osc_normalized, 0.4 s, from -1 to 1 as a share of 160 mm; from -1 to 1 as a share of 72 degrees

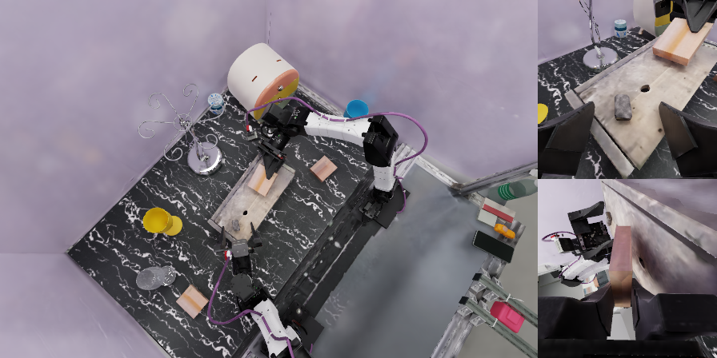R 366 -58 183, -3 92 -39, -4 -39 -92, 21. L 338 142 159, 74 -67 -2, -67 -74 1, 90. Camera 207 161 1056, 16 -23 -96, -79 -62 1

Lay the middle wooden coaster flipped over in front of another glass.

[-0.017, 0.158, 0.043, -0.044, 0.006, -0.036, 1.00, 0.031, -0.042, 0.255, 0.068, 0.025, -0.130, -1.00]
